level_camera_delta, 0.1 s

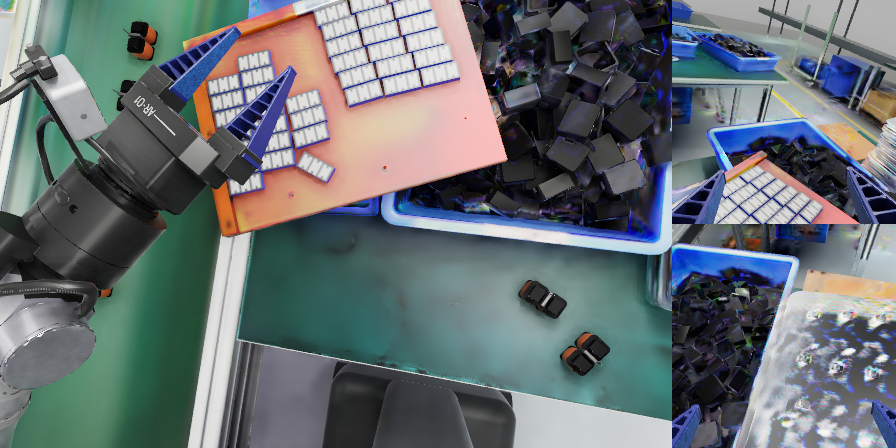R 375 371 90, -11 56 82, 99 2 12, 103. L -129 359 175, 67 3 74, 72 -28 -63, 77. Camera 700, -17 98 9, 99 17 0

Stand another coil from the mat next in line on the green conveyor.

L516481496504503496499
